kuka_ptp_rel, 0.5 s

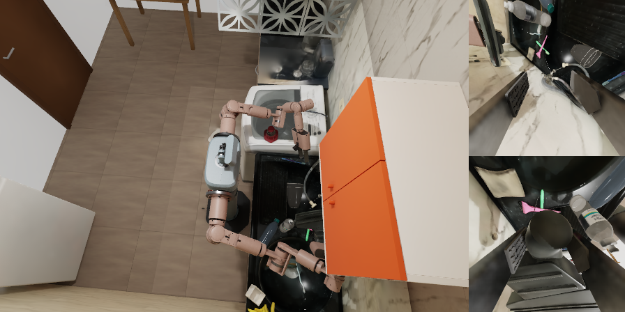R joints -13 77 115 -40 5 125 84, 582 -352 267, -2 46 -89, -99 12 8, 51. L joints -156 -83 118 -97 118 -102 -86, 485 125 359, 29 -62 -73, -31 66 -69, 60. Camera 112 -526 1826, -4 39 -92, 100 9 0

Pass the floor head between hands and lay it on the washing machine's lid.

R: PTP_REL {A1 -0.27, A2 11.41, A3 0.65, A4 -0.48, A5 0.76, A6 -3.43, A7 7.02}
R: GRIP(9.9)
L: PTP_REL {A1 3.29, A2 -10.16, A3 -1.28, A4 10.01, A5 5.32, A6 17.48, A7 14.08}
L: GRIP(60.0)
